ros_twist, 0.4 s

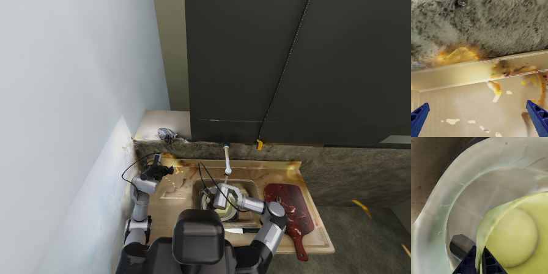R 342 -111 41, 19 15 -97, 64 -77 0, 7. L 537 221 225, 81 -11 -57, -14 -99 -2, 103. Camera -48 -28 1138, 68 -2 -73, 1 -100 3

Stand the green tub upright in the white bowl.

right_twist: {linear: {x: -0.001, y: 0.006, z: -0.009}, angular: {x: 0.00, y: 0.00, z: 0.05}}
right_gripper: {position: 0.000}
left_twist: {linear: {x: 0.000, y: 0.000, z: 0.000}, angular: {x: 0.00, y: 0.00, z: 0.00}}
left_gripper: {position: 0.103}
